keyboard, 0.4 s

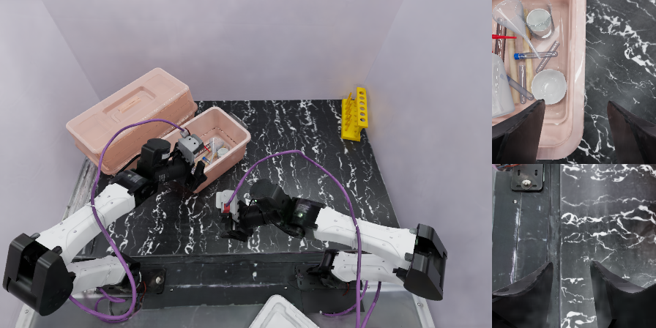R -50 723 255, -88 47 -1, -1 0 100, 39. L -140 731 445, 60 53 59, 71 -2 -70, 65. Camera 897, 1 84 54, 100 -2 0

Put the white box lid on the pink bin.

R> d10 f14 s42 q10 l1 x1 L> d5 f28 w4 x1
